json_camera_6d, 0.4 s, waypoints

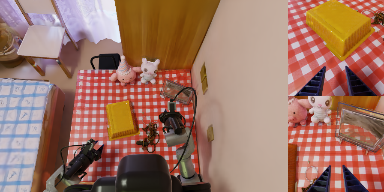R 140 83 1196, -8 -43 90, 100 -5 7, 24. L -263 283 1228, 41 -43 81, 87 46 -19, 40. Camera 1334, -1 -38 -93
{"right": {"position": [0.140, 0.083, 1.196], "rotation": [-0.017, -0.901, -0.433, 0.996, -0.051, 0.067], "gripper": 0.024}, "left": {"position": [-0.263, 0.283, 1.228], "rotation": [0.289, -0.777, -0.559, 0.866, 0.461, -0.193], "gripper": 0.040}}

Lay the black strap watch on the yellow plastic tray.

{"right": {"position": [0.179, 0.067, 1.155], "rotation": [-0.096, -0.843, -0.529, 0.987, -0.151, 0.062], "gripper": 0.024}, "left": {"position": [-0.263, 0.283, 1.228], "rotation": [0.289, -0.778, -0.558, 0.866, 0.460, -0.193], "gripper": 0.040}}
